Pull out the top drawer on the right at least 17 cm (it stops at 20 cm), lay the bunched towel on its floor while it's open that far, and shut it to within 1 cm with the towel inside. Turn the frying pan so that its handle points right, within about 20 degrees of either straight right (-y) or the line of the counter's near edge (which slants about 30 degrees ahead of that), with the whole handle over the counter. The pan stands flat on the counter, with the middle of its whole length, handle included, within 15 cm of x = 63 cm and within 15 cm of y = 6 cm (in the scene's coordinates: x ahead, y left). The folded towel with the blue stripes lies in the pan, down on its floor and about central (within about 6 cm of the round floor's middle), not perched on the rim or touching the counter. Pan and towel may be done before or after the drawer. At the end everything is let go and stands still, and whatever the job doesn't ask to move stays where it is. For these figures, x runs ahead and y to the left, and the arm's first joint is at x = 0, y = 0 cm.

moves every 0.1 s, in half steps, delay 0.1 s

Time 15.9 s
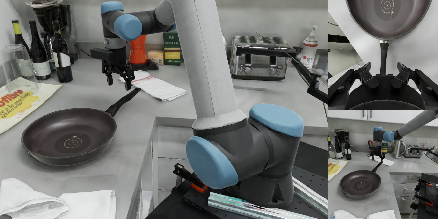C530 R454622511501600499419501559085

R501492503
R499494502
hold
hold
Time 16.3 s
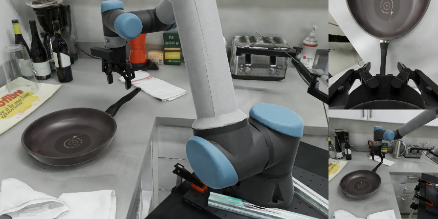C530 R454621511501600500419501559085

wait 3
R498502495
R490502481500502500500
R480502462500508500500
R464502435500514500500
R453502406500520500500
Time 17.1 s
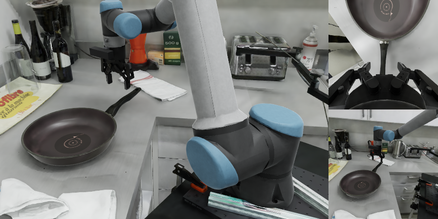C530 R453620509501600500420501560085

R443502378500526500500
R436502352500530500500
R434502328500536500500
R433504307500540500500
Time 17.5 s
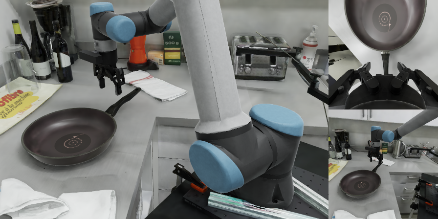C530 R447620497501600500426501567085

R437504289499544502500
R444506275499546502500
R454506264499550502500
R467508257500550500500
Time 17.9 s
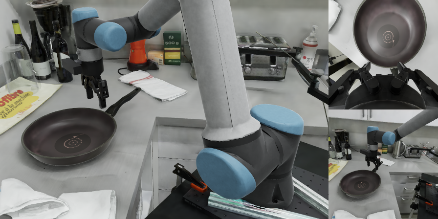C530 R439620473500600500439500579085

R480508255500552500500
R493510256500552500500
R506510260500552500500
R520512268500550500500
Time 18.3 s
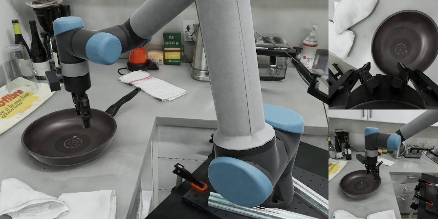C530 R435621440500600500460500592085

R532512281500548500500
R539514296500546500500
R546514313500542500500
R549514333500538500500
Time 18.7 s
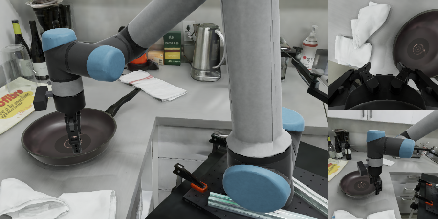C530 R439622414500600500479500598085

R548512356500534500500
R547510380500528500500
R540510404500524500500
R533508431500516500500
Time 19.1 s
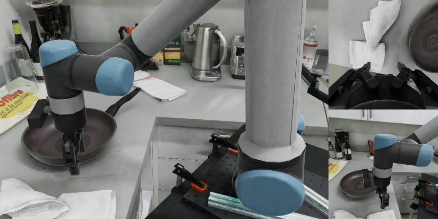C530 R443623399500600500491500600085

R522506455500512500500
R514504474500506500500
R508504486
R505504491
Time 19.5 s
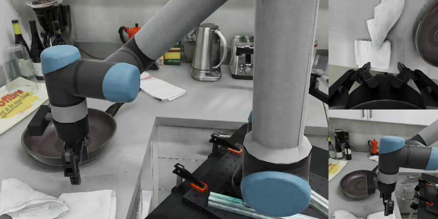C530 R446624393500600500497500600085

R505504496
R504504497
R504502497
hold
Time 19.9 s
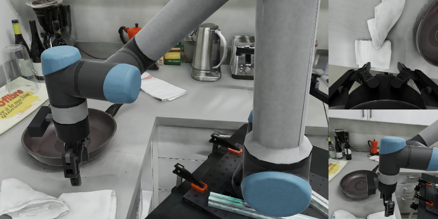C530 R446624392500600500497500600085

hold
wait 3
R499512502
R498524504
R497536505498502499500
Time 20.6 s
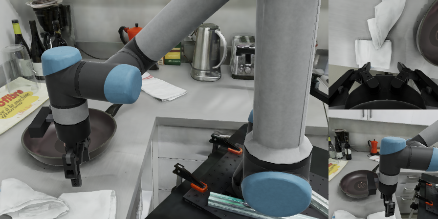C530 R447624392500600500497500600085

R497544505
R499548506
R499550506
R499552506500504500500
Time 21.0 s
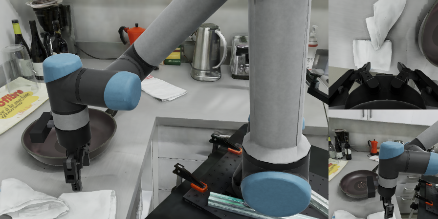C530 R446629393500600500498500600085

R499550506
R499550506
R499550506
R500552504
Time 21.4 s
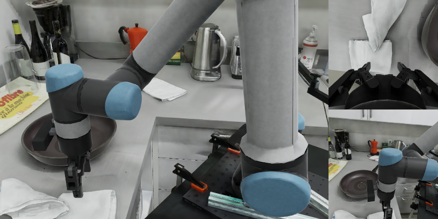C530 R446634393500600500499500600085

R500552504
R500552504
R500552504
R500554504
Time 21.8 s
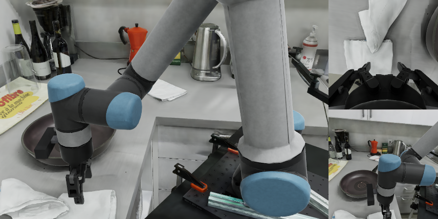C530 R446640393500600500499500600085

R501550503
R501544503
R501538503
R501530503
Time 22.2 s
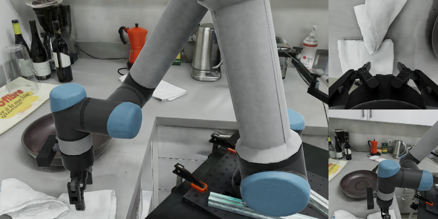C530 R446646393500600500499500600085

R501524503
R503518504498500499460
R503512504498500499460
R501508503498500499460
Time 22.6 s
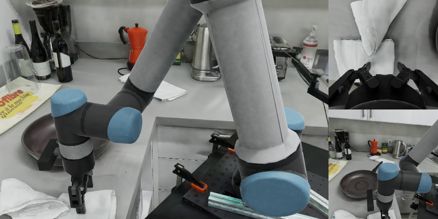C530 R446648394500600500499500600084

R502506501
R502504501499502497460
R502504501501502498460
R502504501501500498460
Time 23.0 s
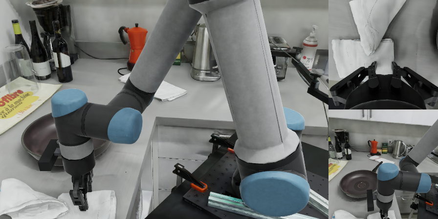C530 R446649394500600500500500600045

R500504500500500500460
R500502500500500500468
R500502500500500500481
R501502498498500499489
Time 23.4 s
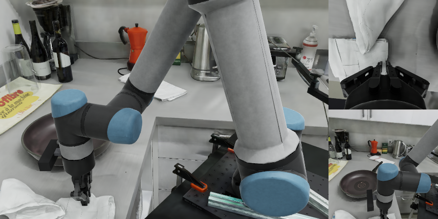C530 R446649394500600500500500600010

R501502498498500499490
R501502498500500500490
R501500498500500500490
R500500500
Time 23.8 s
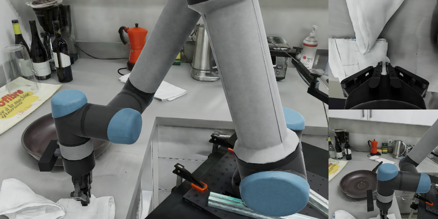C530 R446649394500600500500500600010

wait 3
R512492499
R521486500
R530478500
R534474500
R537470499
R538468500
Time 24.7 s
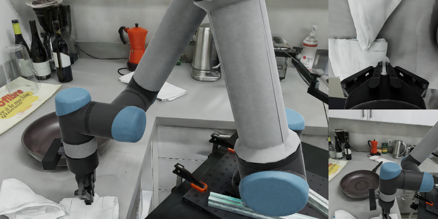C530 R449647394500600499500501600010

R538466500
R531472501
R524468502
R520462501
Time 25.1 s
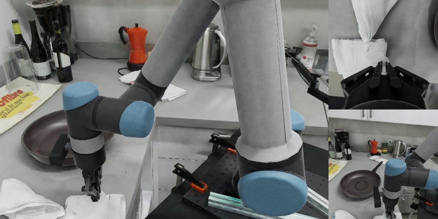C530 R454644394501600499500501600010

R516456500
R516452500
R514450499
R514450499
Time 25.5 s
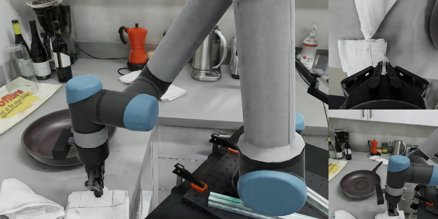C530 R456639393501600499500501600010

R514452499
R510452499
R508450498
R505448498
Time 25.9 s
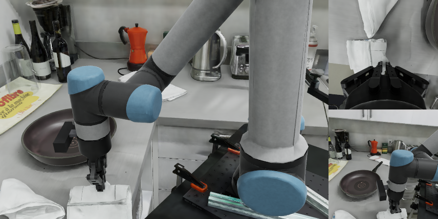C530 R458634393501600499500501600010

R503446499
R501444498
R498444499
R498444499
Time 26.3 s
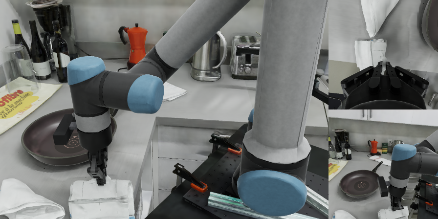C530 R459628393501600499500501600010

R498450499
R499450497
R499450497
R499448497
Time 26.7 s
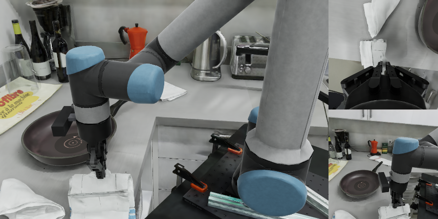C530 R459623392501600499500501600010

R497446496
R497444496
R497444496
R499444497
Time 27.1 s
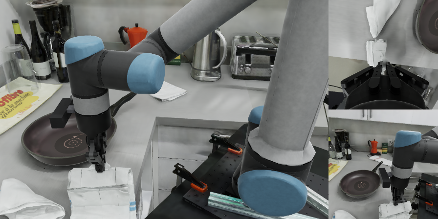C530 R459618392501600499500501600010

R499450497
R499450497
R499450497
R500448496
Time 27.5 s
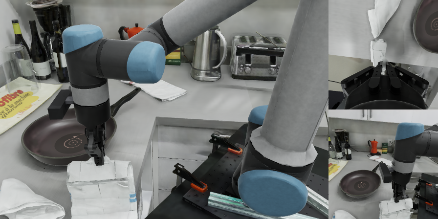C530 R459613392501600499500501600010

R500446496
R500444496
R500442496
R499442497
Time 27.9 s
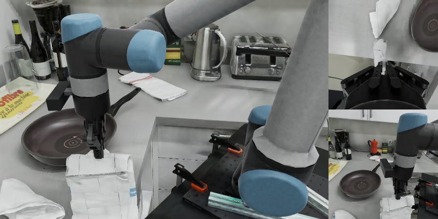C530 R460606391501600499500501600010

R499450497
R499450497
R499450497
R500448496
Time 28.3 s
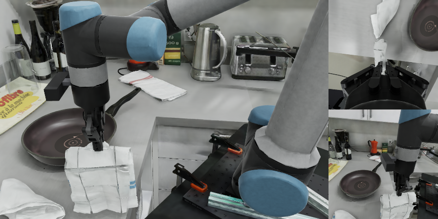C530 R460602391501600499500501600010

R500444496
R500444496
R500442496
R500442496
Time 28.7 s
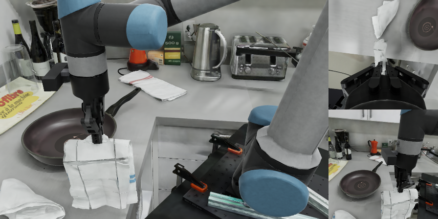C530 R460596391501600499500501600010

R499450497
R499462497
R499474497
R498482499
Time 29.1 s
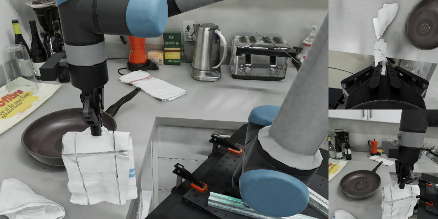C530 R460591390501600499500501600010

R498488499
R498490499
R500494500
hold
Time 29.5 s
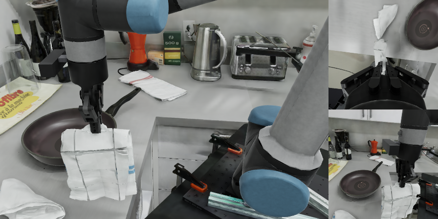C530 R460589390500600500500500600010

hold
hold
hold
hold
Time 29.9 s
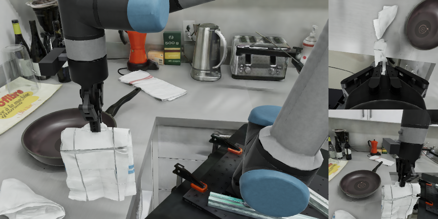C530 R460589390500600500500500600010

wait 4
R485498510500504500491
R448486538500514500491
R394474584500528500491
R336464636500544500491
R288464690500558500491
R323472664500550500491
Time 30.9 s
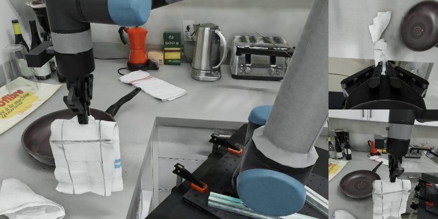C530 R446586401500600500513500599010

R311484696500556500491
R364494647500542500491
R352506677500548500491
R354518696500550500491
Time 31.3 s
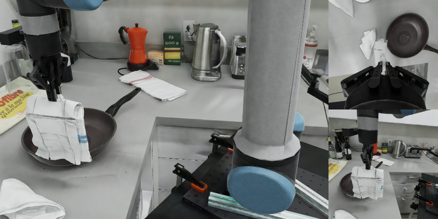C530 R426584422500600500533500594010

R359528703500550500491
R385528676500542500491
R421522626500530500491
R454514577500518500491
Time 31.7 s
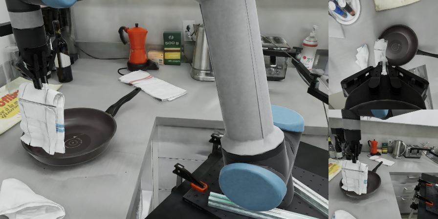C530 R410587444500600500551500586010

R475506541500510500491
R490502519
R494500511
R497500505
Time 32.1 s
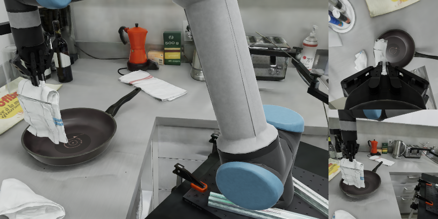C530 R407588449500600500554500584010

hold
hold
hold
hold
